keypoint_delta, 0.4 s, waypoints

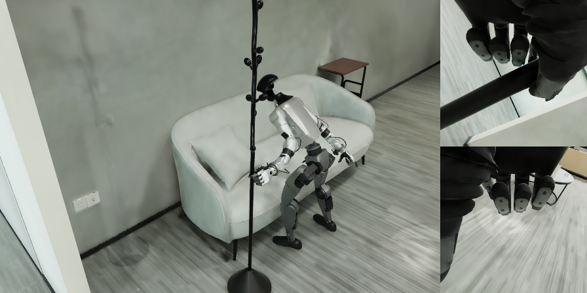R 784 1341 2081, -13 99 11, -86 -17 48, 91, tips -27 -51 133, -35 -166 122, -3 -86 83, 11 -90 81, 23 -97 75. L 117 1072 1594, -98 0 20, -20 2 -98, 10, tips 6 87 131, 7 112 133, 9 90 84, 21 93 81, 32 98 73. Camera 1915, -1 49 87, 100 3 0

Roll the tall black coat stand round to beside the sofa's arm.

R500500500l500500500 L454494524503502522501502502t500499501i500501500m500500500
